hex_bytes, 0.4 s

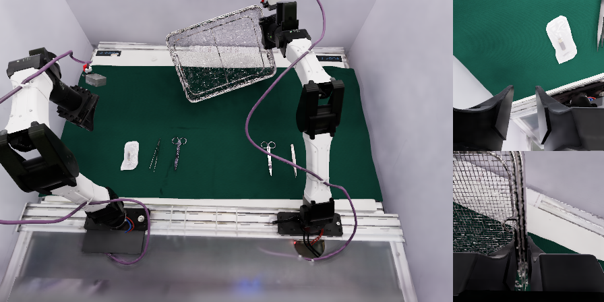R 142 693 815, -28 52 81, 93 -6 36, 9. L -440 706 452, 12 97 19, 90 -3 -42, 34. Camera 869, 0 89 45, 100 0 0

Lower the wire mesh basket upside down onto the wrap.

7B281B97B8509607DFFFFAD07958646F2A0F8B179C
